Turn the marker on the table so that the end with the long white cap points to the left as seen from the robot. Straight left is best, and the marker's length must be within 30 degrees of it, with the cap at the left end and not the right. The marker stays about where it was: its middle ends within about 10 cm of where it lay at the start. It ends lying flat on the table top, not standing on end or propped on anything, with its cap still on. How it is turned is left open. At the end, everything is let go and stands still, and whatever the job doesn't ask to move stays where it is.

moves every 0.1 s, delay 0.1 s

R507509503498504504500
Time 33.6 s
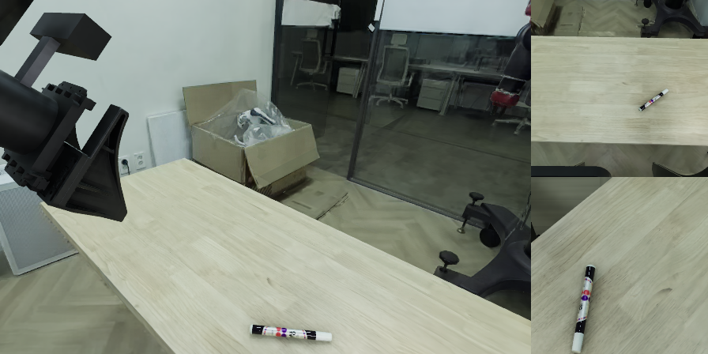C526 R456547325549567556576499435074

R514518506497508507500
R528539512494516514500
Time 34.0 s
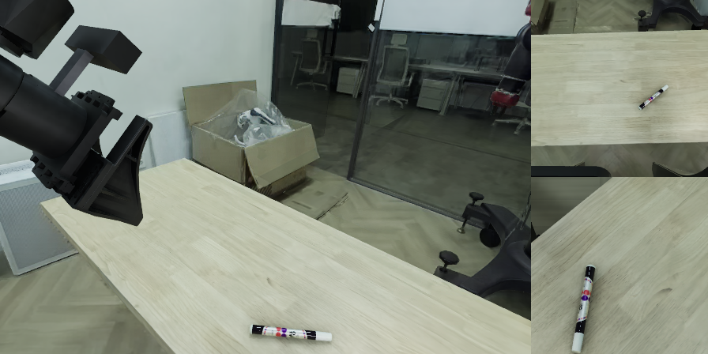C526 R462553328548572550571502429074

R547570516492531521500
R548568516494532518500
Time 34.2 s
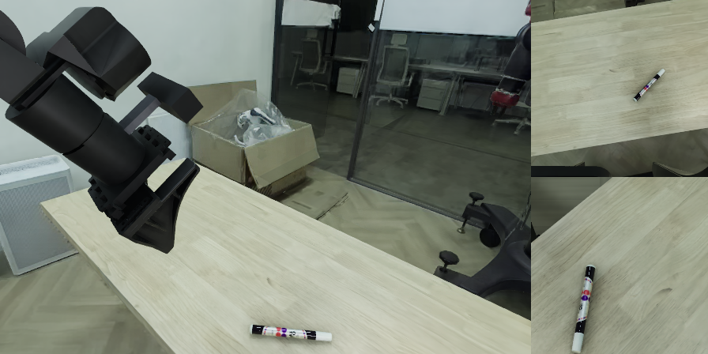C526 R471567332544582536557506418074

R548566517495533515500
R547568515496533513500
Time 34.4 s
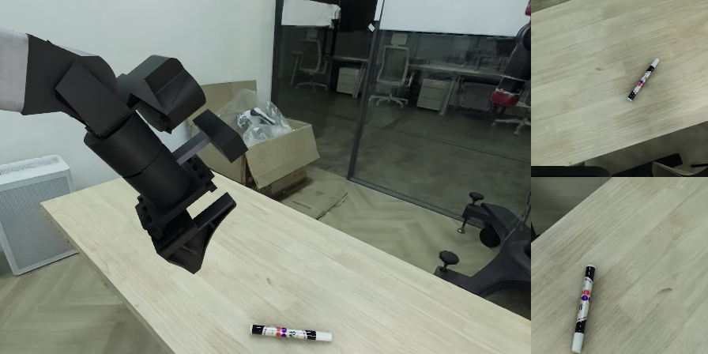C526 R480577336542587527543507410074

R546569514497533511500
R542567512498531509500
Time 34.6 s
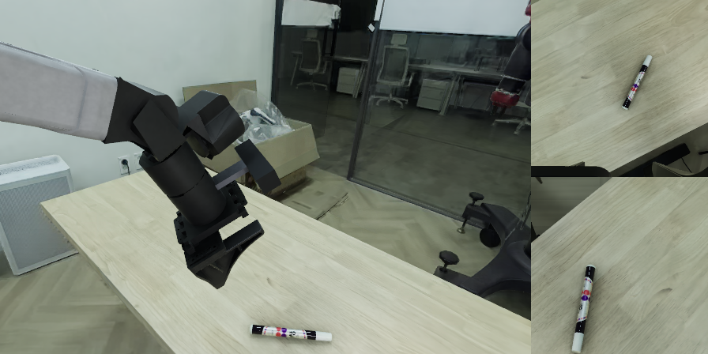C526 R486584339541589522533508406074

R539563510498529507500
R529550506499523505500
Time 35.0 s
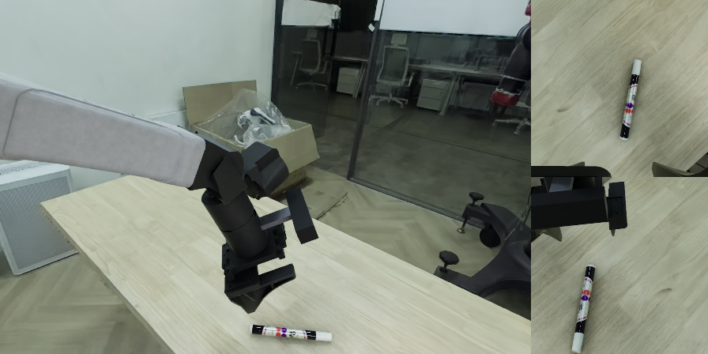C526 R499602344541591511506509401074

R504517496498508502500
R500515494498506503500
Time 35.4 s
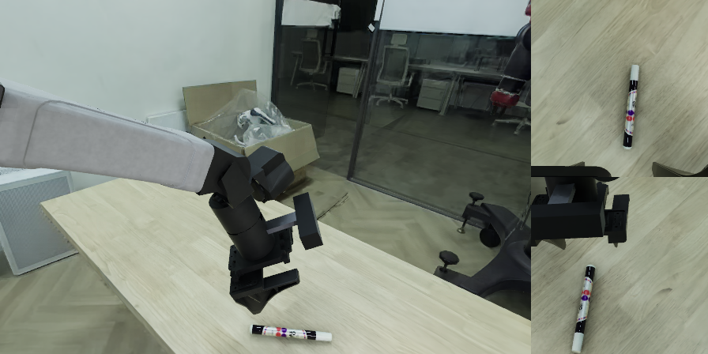C526 R500602345542590510502510401074

R498518493497503504500
R498516493497502503500
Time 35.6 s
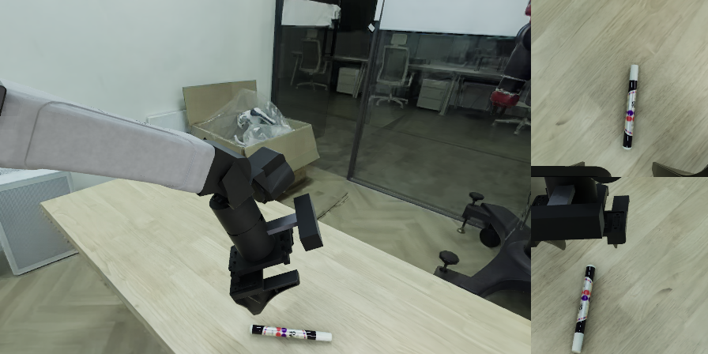C526 R500603345541591509501509400074

R498511495498502502500
R499503498
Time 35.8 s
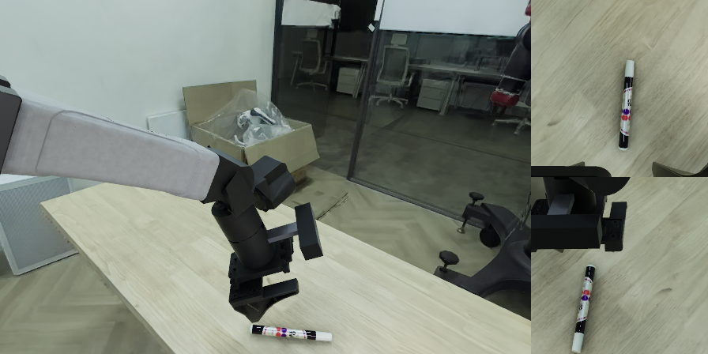C526 R500606343540592507499508400074

hold
hold
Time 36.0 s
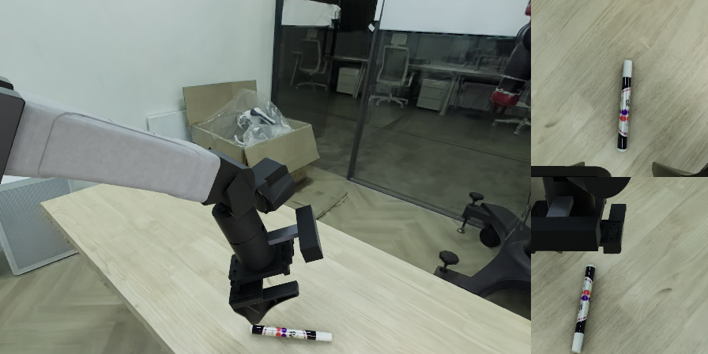C526 R500606343540591507498508400074

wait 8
R511506498500501500492
R523511498501503499492
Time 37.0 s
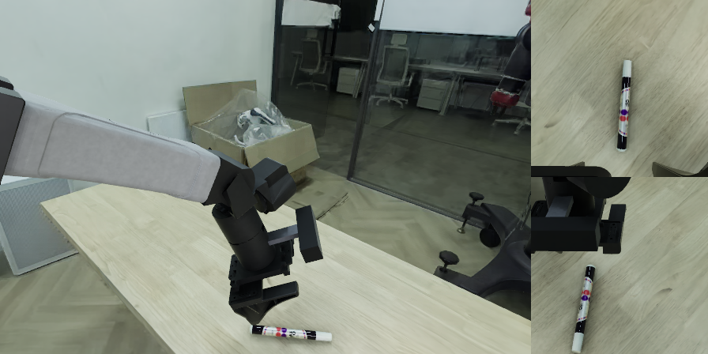C526 R500606343540591506498508400067

R535518498502504498489
R539521497503505497492
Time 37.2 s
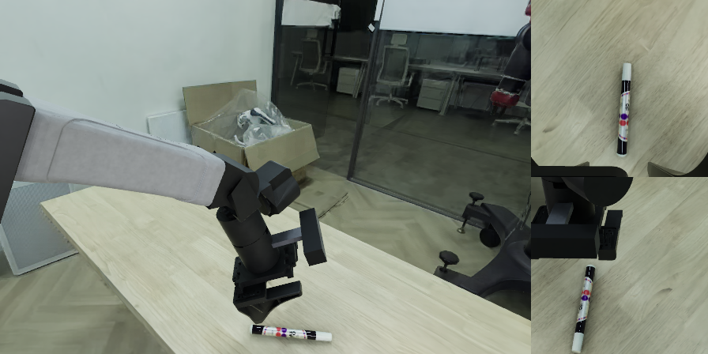C526 R504609343540591506496508400059

R533516499503504497500
R526513503503502497495
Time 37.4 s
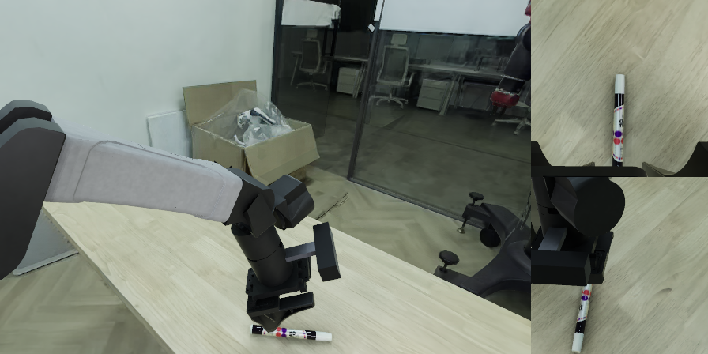C526 R509614341540591504493508401058

R521511507503501498490
R518511507503500498500
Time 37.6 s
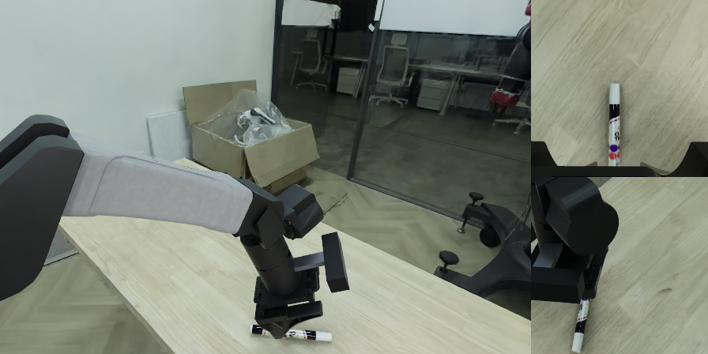C526 R511616341541591504492508401047

R516511505503500498500
R513508504
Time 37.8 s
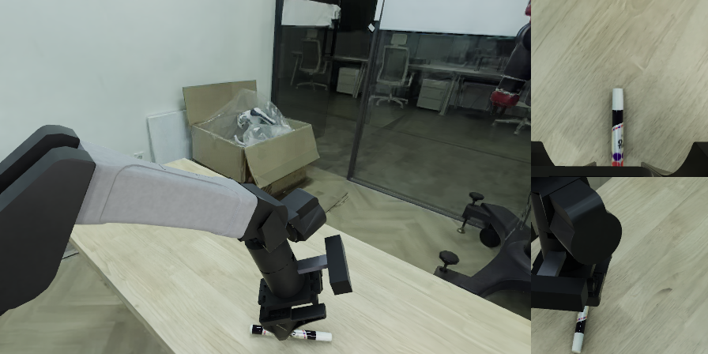C526 R513618341541591504491508401048

R512505505502500499500
R510504506
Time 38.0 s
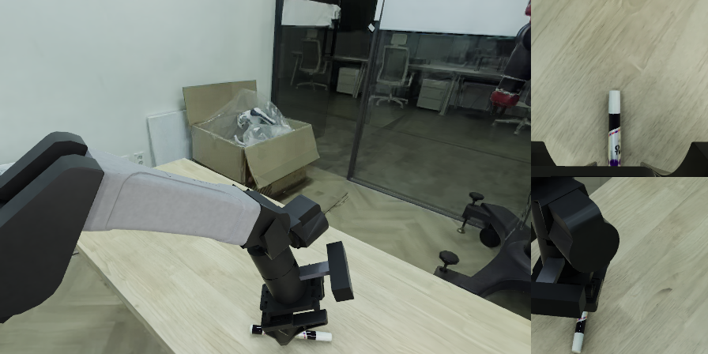C526 R514620341541591504491508401048

R508505506
R506505504
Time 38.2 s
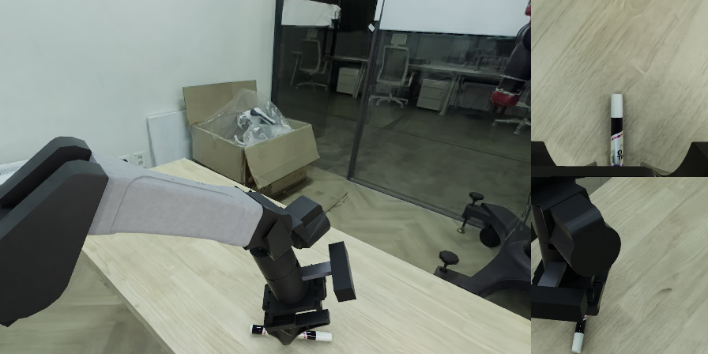C526 R514621341541591504491509401048

R506506504
R507506504502499500500
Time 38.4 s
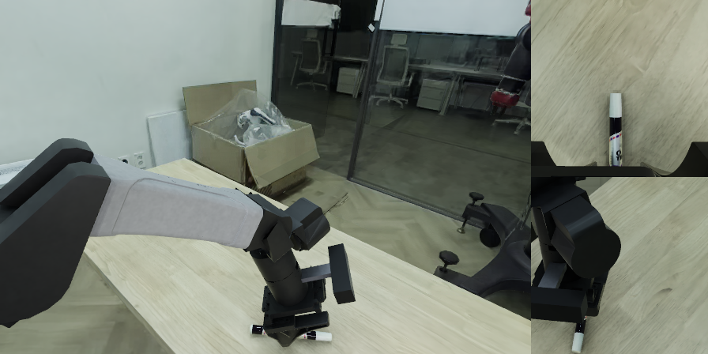C526 R514622341541591504491508401048

R507505505
R507504505
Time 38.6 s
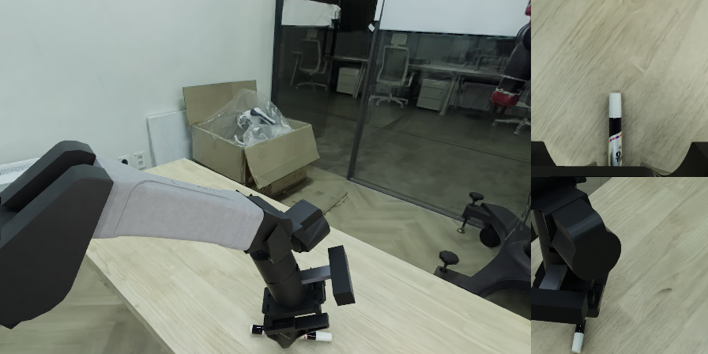C526 R514622341541591504491508401048

R506502504
R507500505
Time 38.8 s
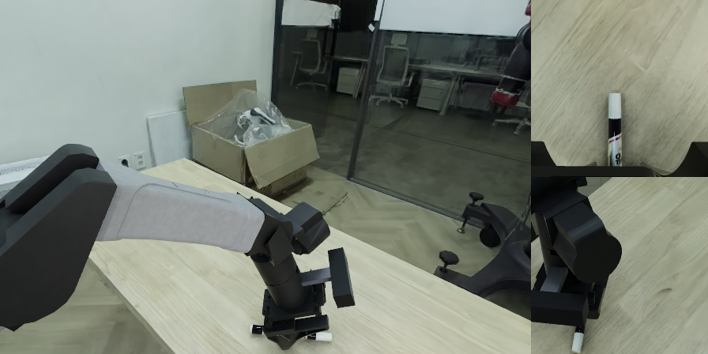C526 R514623341540591503491508401048

R507499505
R507499505
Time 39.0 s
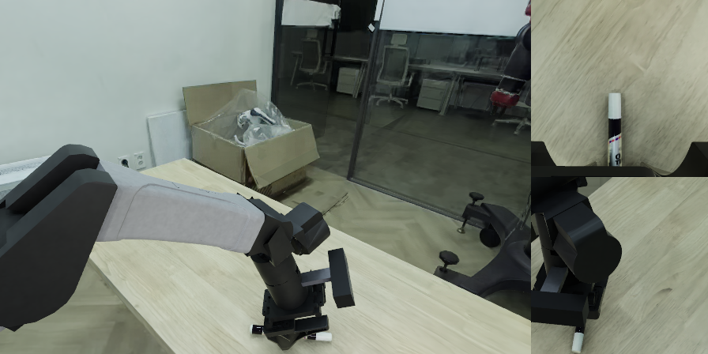C526 R514623341540591503491508401048

R506499504
R504500503
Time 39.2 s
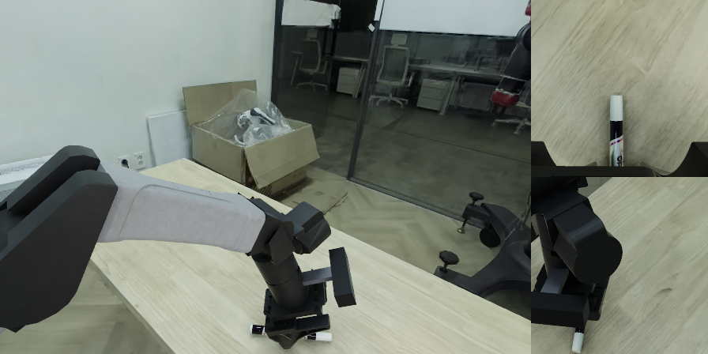C526 R515623342541591504491509401048

R503500502
R502500502
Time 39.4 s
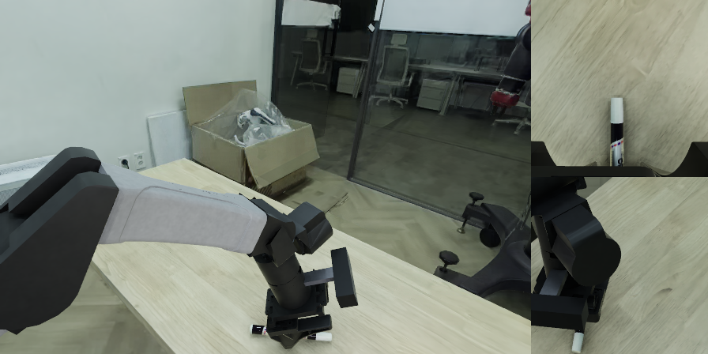C526 R515623342541591505491509401048

hold
hold
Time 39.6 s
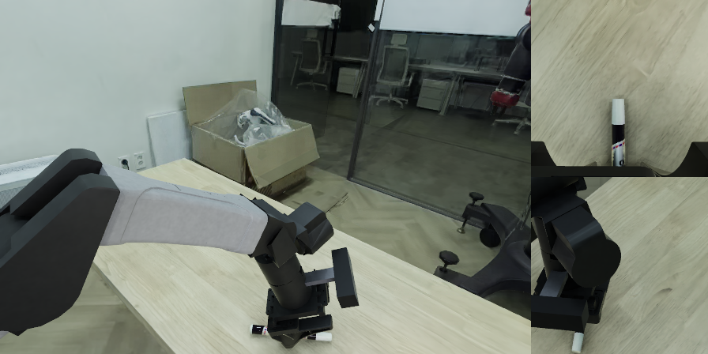C526 R516623342541591505491510401048

hold
R500501500499500499480
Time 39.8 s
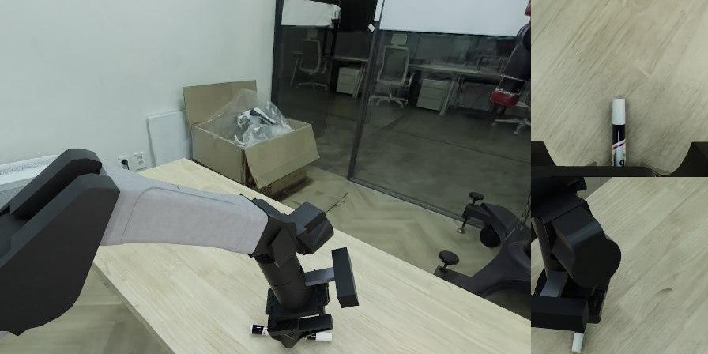C526 R516623342541591505491510401048

R500501500499500500480
R500501500499500500472
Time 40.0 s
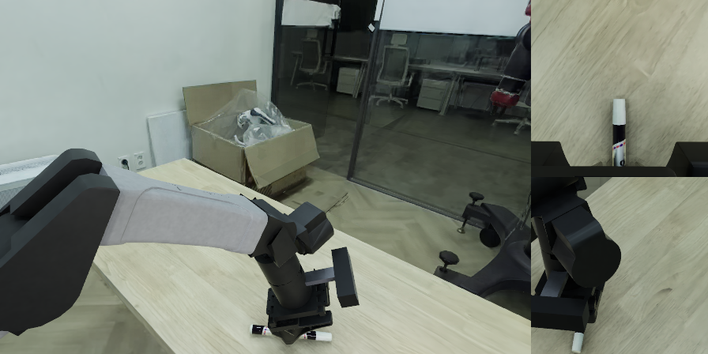C526 R516623342541591506491510401019

R499501500500500500487
R498501499499500500490
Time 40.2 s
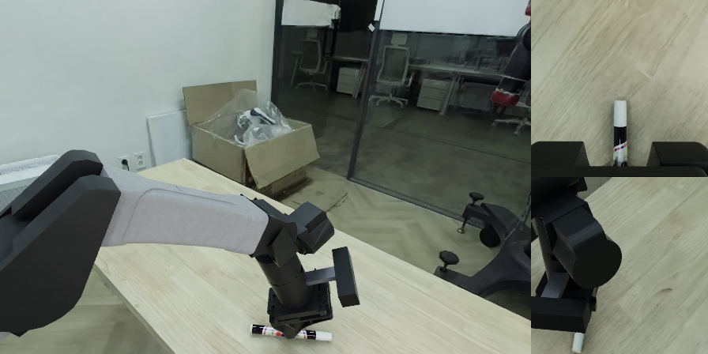C526 R516623343541591506491510401012

R497501499499500500495
R498501499499500500495
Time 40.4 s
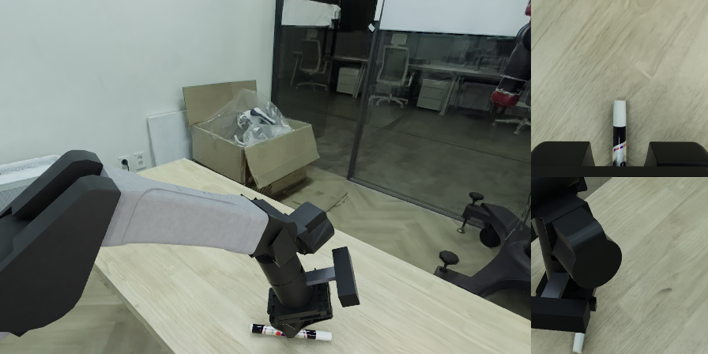C526 R516623343541591506491510401012

R498501499499500500495
R500494499500500499490
R502486500501500498490
R502482500500495498490
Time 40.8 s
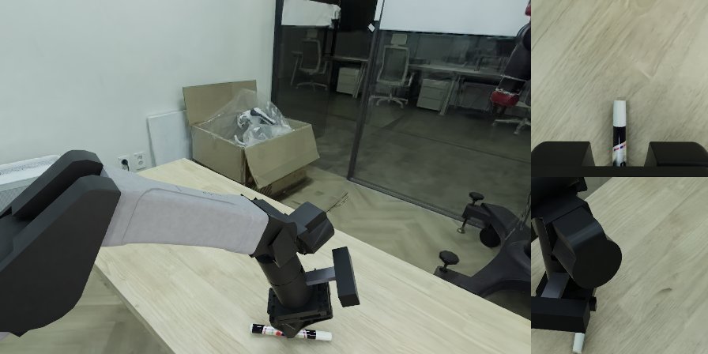C526 R516623343541591506491510401012

R501477499499490498490
R498475496496477499490
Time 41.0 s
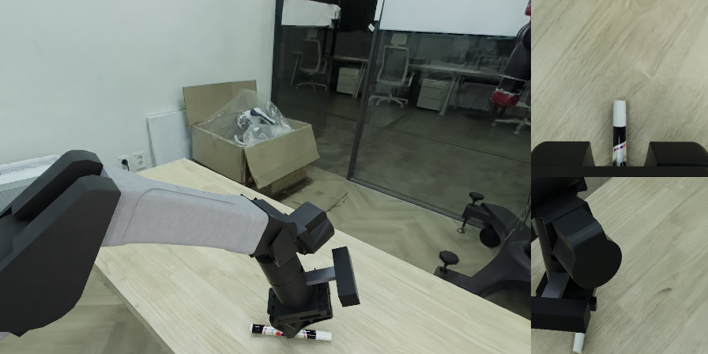C526 R516623343541591506493510401012

R495473493494466500490
R495470490492454500490
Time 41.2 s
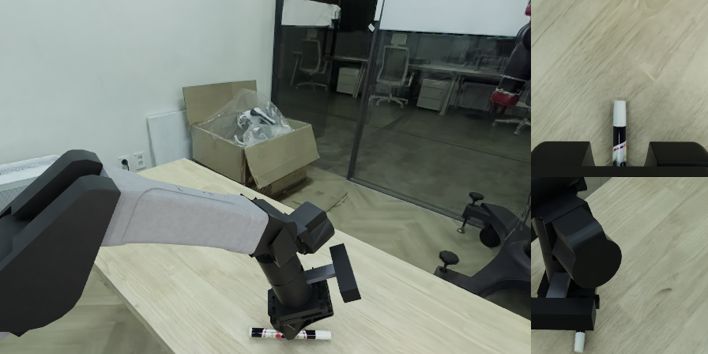C526 R516623341540591507503506400012

R495468489491445499490
R498469489492439498490
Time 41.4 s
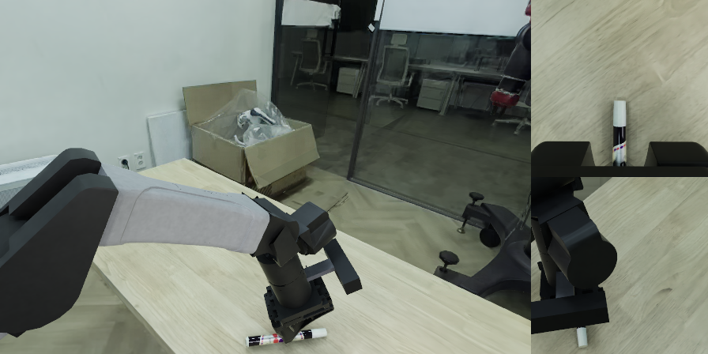C526 R514622339534593511531500405012

R500470490493435497490
R502473493495433495490
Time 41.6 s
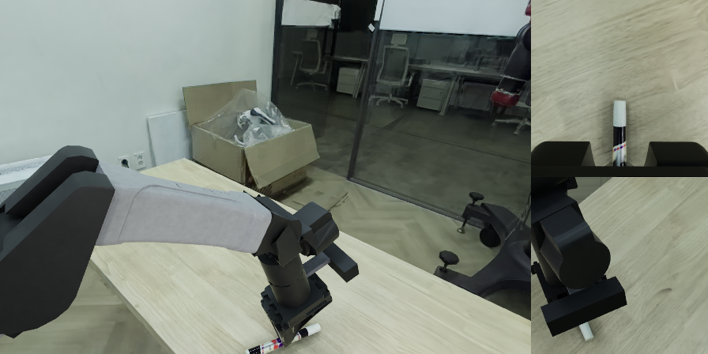C526 R513621336528595516559497419012

R505474495497432494490
R506476499500432492490
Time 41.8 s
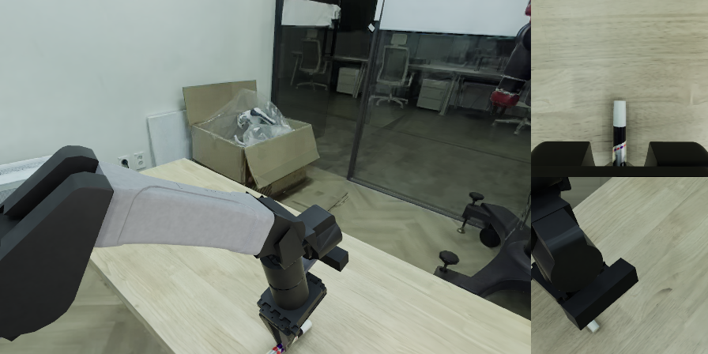C526 R513621334521595521582495442012

R507478503502432491490
R507480508505432490490
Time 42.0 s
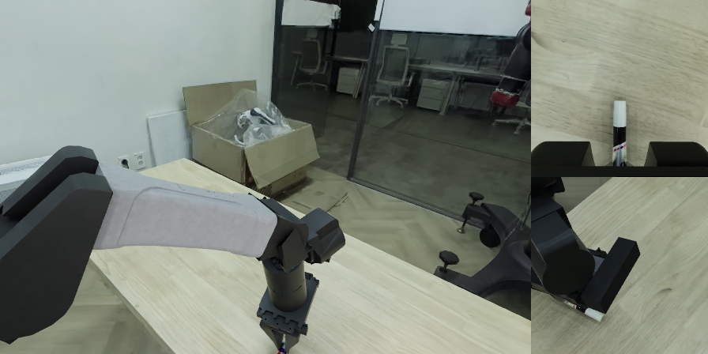C526 R513621333516595526593494464012

R506482511507433489490
R505484515510435488490
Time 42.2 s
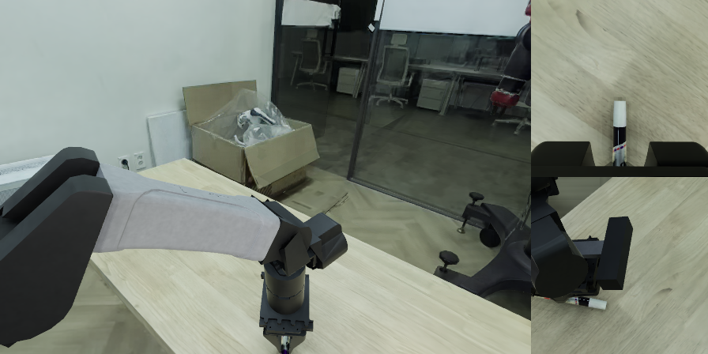C526 R514621333508595531600493496012

R504486518512436487490
R501488518513442487490
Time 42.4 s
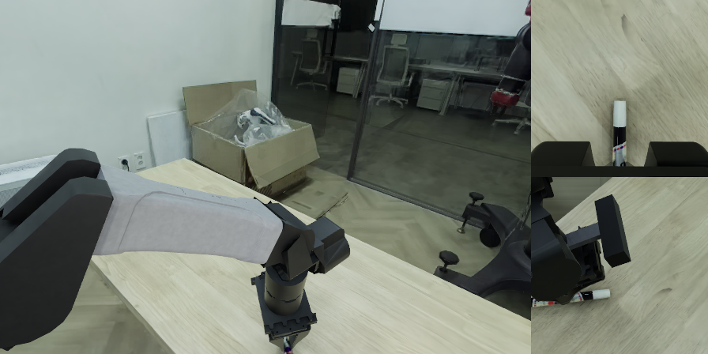C526 R514621336499593537593487534012

R500490519514448488490
R499491516512460490490
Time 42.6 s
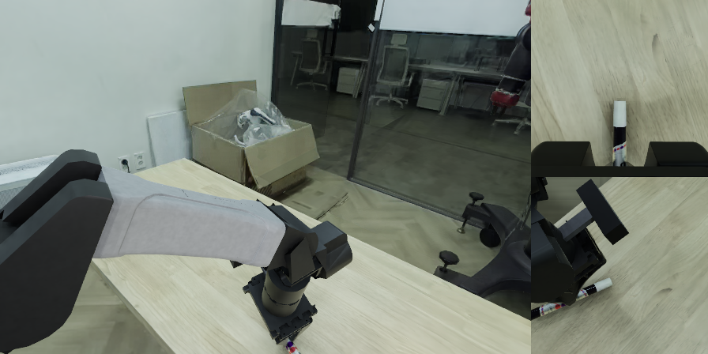C526 R515620338493591542580480557012

R498492513510470493490
R499496509507482496490
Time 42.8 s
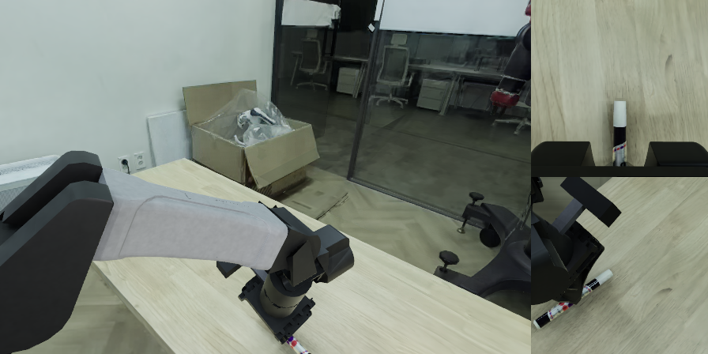C526 R514620340489589545568474568012

R499498505504490498490
R500499503503495499490
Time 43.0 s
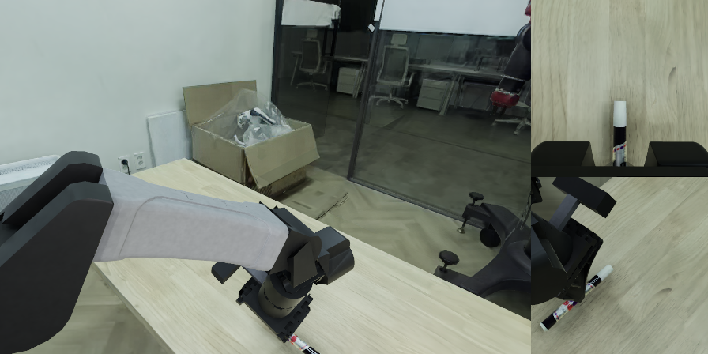C526 R514619341488588546563471572012

hold
hold
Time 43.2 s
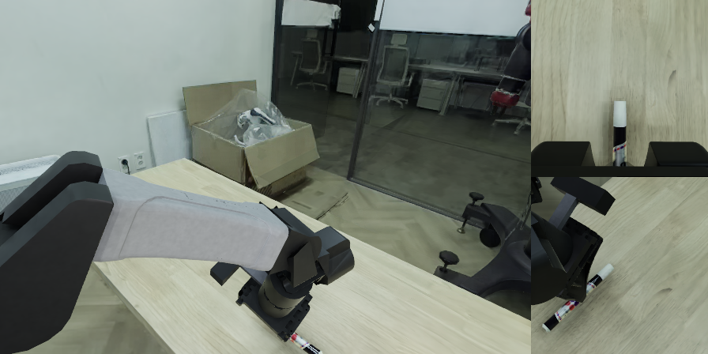C526 R514619341488588546561470573012

hold
hold
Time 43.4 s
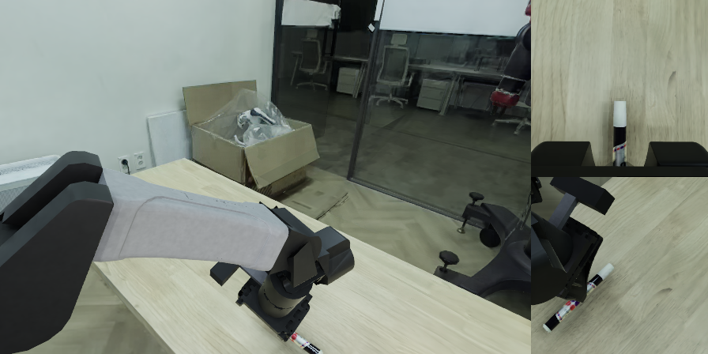C526 R514619342487588546561470573012

R499504499
R498508498499500502490
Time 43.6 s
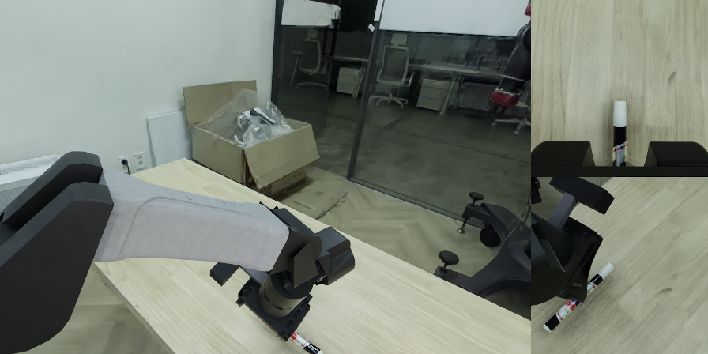C526 R514619342487587547561470573012

R497511498
R496512498499500503490
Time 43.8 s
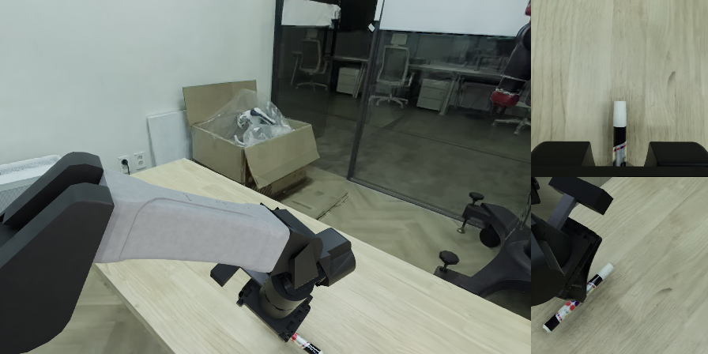C526 R514621341486587547561471573012

R497508499
R499504500
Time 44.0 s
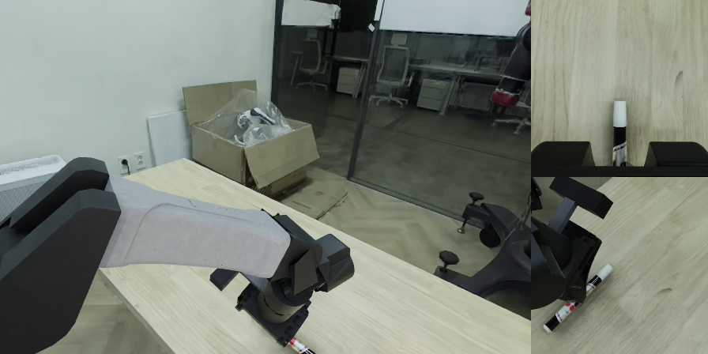C526 R513623341485587546562472573012

R500501500500500500515
R500500500500500500515
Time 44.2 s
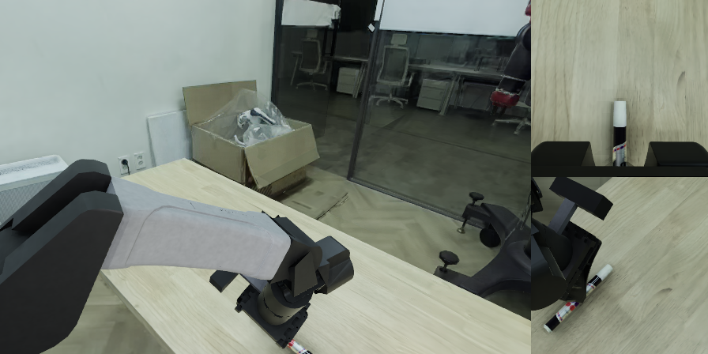C526 R513623341485587546562472573013

R500501500500501500513
hold
